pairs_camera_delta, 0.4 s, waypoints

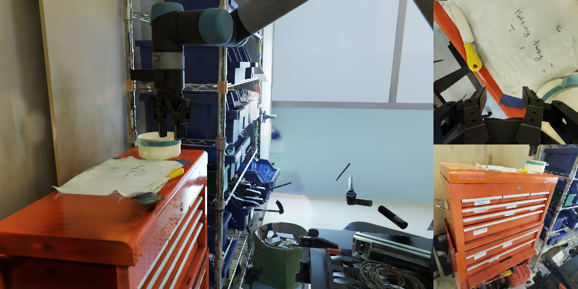R -116 -30 884, 0 98 22, -74 -14 65, 50. Camera 581, 0 -98 -22

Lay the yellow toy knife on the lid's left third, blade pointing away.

position x=+17 y=+15 z=-73 rotation rx=+0.0 ry=-17.1 rz=-3.8 grip=-1
